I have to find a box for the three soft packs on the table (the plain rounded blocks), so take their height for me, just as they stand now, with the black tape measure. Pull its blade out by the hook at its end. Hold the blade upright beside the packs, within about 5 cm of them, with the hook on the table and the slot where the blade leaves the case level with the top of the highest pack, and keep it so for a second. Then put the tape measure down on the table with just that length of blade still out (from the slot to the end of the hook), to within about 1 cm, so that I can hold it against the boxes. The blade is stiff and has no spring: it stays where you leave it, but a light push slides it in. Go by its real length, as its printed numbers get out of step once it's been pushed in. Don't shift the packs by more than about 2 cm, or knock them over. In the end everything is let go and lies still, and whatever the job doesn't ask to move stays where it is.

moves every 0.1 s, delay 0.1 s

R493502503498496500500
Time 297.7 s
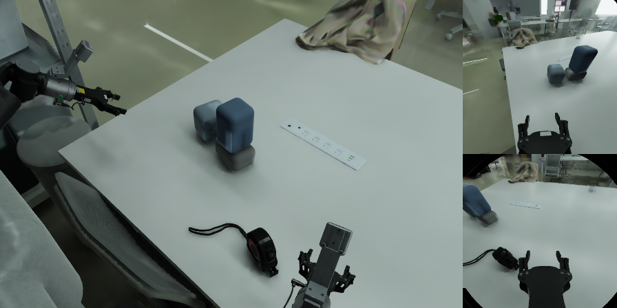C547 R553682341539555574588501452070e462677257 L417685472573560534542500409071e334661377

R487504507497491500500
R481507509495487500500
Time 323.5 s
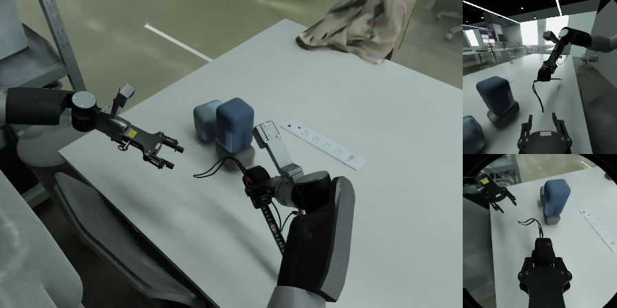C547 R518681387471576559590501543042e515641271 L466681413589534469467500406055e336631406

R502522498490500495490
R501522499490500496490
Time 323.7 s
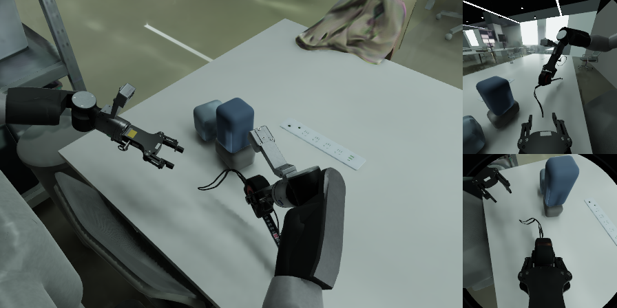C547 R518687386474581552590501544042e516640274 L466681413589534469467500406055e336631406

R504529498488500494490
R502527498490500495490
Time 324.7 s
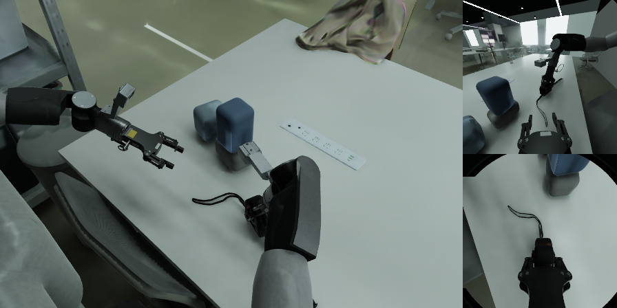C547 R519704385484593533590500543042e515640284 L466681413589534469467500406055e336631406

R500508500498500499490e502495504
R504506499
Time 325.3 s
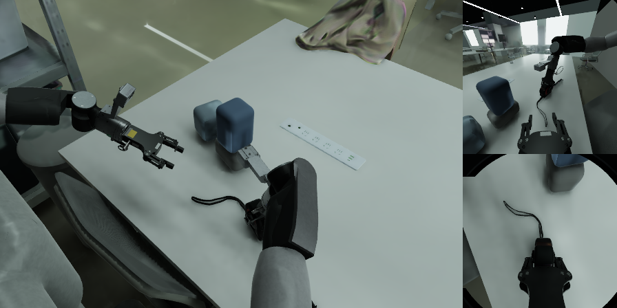C547 R519708385485594531590500543042e515639285 L466681413589534469467500406055e336631406

hold
hold
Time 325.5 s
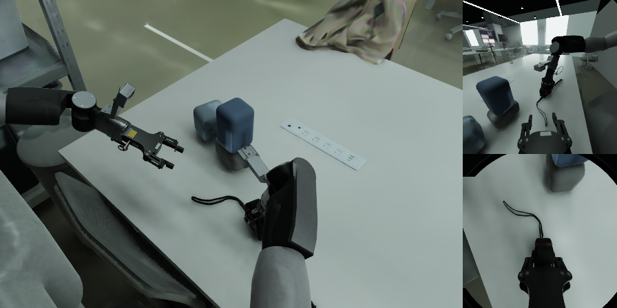C547 R519708385485594531590500543042e515639285 L466681413589534469467500406055e336631406

hold
hold
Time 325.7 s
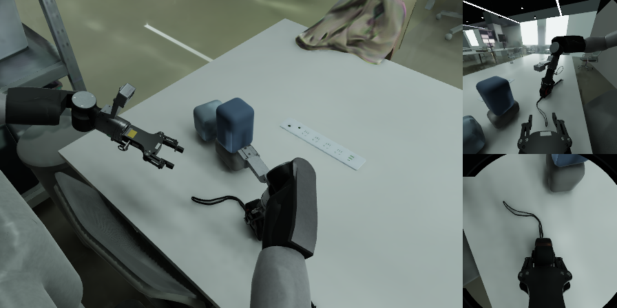C547 R519708385485594531590500543042e515639285 L466681413589534469467500406055e336631406

R501500499500500500521
R501500499500500500521
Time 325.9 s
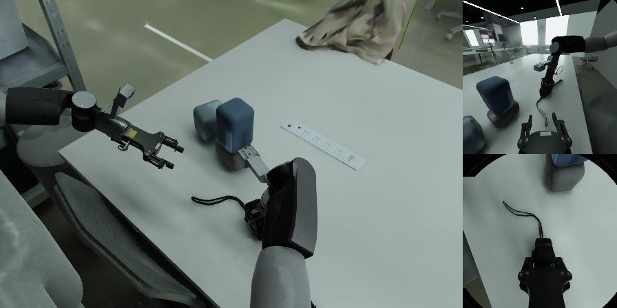C547 R519708385485594531590500543042e515639285 L466681413589534469467500406055e336631406

R500500499500500500519
R500500500500500501505
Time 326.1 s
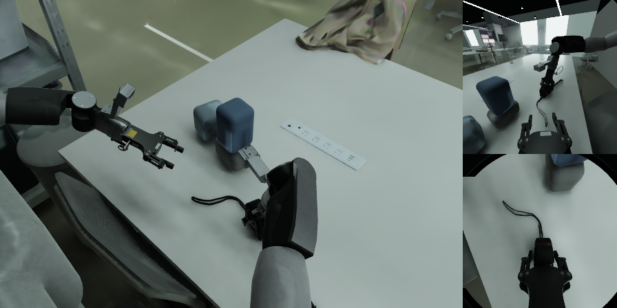C547 R519708385485594531590500543061e515639285 L466681413589534469467500406055e336631406

hold
hold
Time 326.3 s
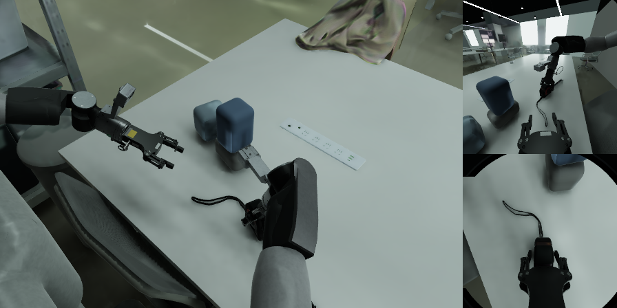C547 R520708384485594531590500543062e515639285 L466681413589534469467500406055e336631406

R498499501
R500489497500499500508
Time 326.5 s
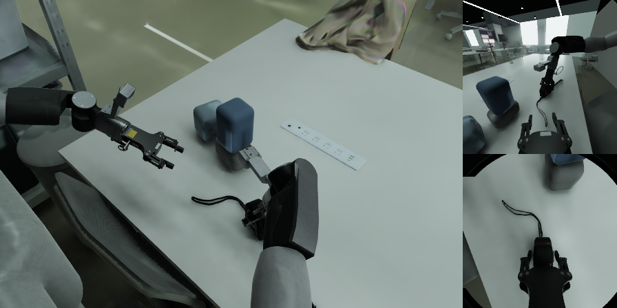C547 R520708384485594531590500543062e516639285 L466681413589534469467500406055e336631406

R502479494500499500508
R507470491500500499506
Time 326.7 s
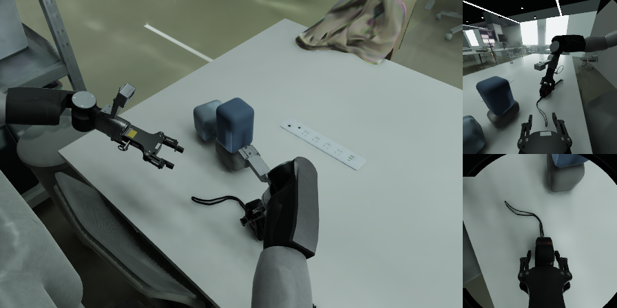C547 R519704383484594531590501544069e516637284 L466681413589534469467500406055e336631406

R507466489
R507467489
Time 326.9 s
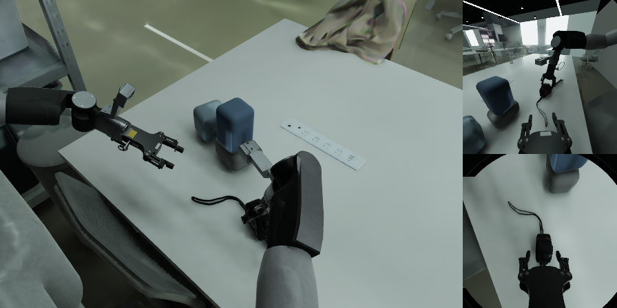C547 R520698381485594530590501544070e518634282 L466681413589534469467500406055e336631406

R507470490
R505478493
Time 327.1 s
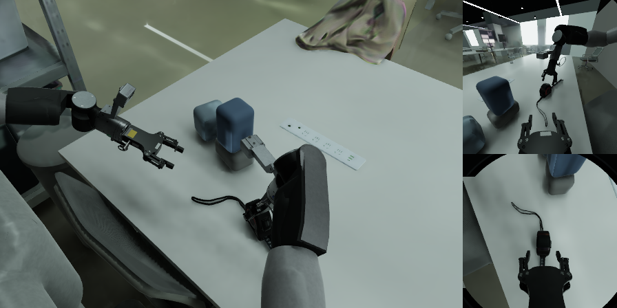C547 R522691379485594531590500544070e520631280 L466681413589534469467500406055e336631406

R504485496e506483494
R502493498e504487497
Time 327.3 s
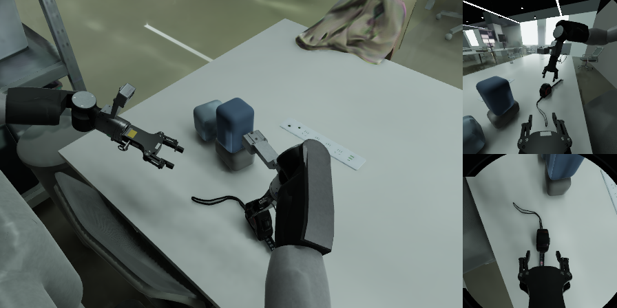C547 R522689378484594531590501543070e521628279 L466681413589534469467500406055e336631406

R505498498
hold
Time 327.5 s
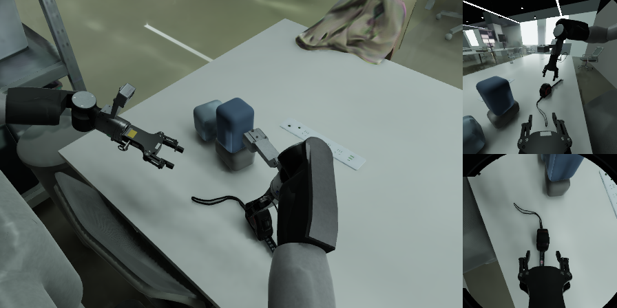C547 R522688378485594531590500544070e521627279 L466681413589534469467500406055e336631406

hold
hold
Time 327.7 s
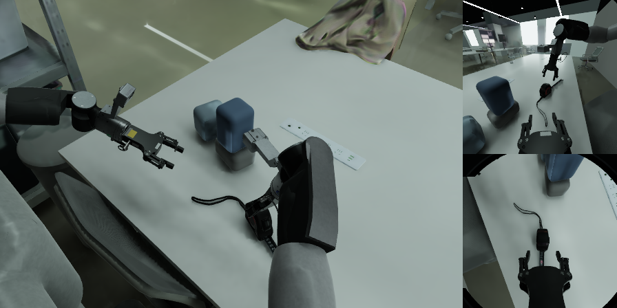C547 R522688378485594531590500544070e521627279 L466681413589534469467500406055e336631406

hold
hold
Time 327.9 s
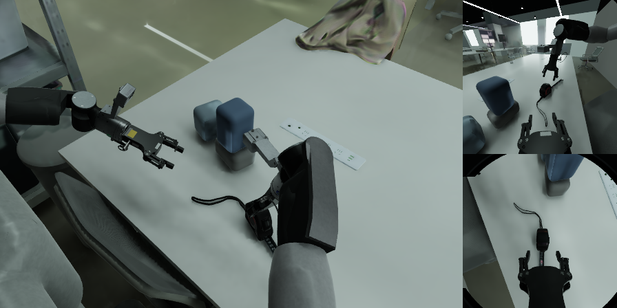C547 R522688378485594531590500544070e521627279 L466681413589534469467500406055e336631406

hold
hold
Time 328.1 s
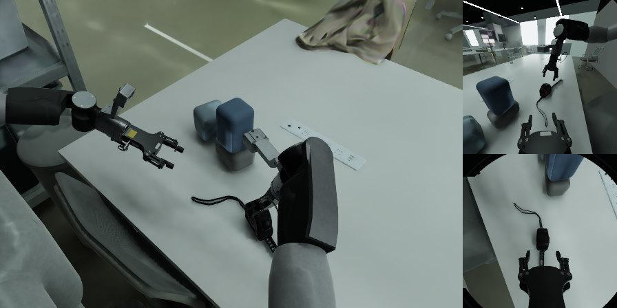C547 R522688378485594531590500544070e521627279 L466681413589534469467500406055e336631406

hold
hold
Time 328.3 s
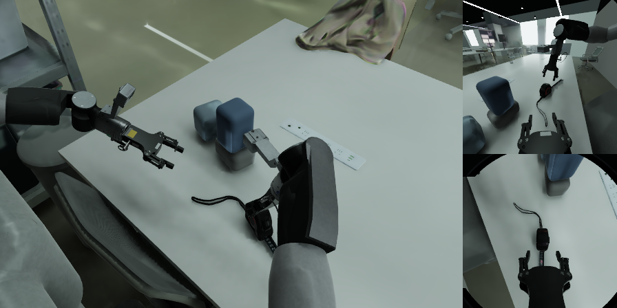C547 R522688378485594531590500544070e521627279 L466681413589534469467500406055e336631406

hold
hold
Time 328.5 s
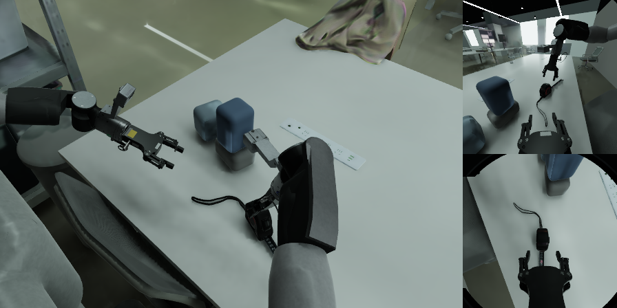C547 R522688378485594531590500543070e521627279 L466681413589534469467500406055e336631406

hold
hold
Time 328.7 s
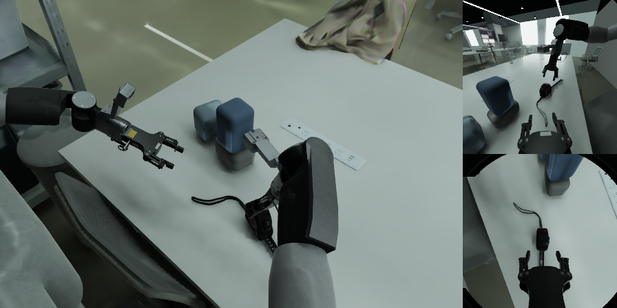C547 R523688378485594531590500543070e521627279 L466681413589534469467500406055e336631406

done
